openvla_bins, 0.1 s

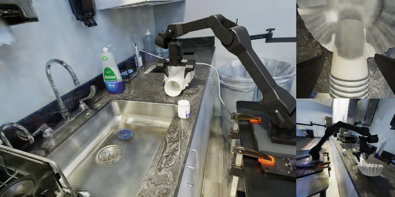R 148 -118 882, 17 69 70, 93 13 -35, 84. Camera 401, -13 -88 -45

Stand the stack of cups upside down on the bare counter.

130 134 133 127 129 128 252
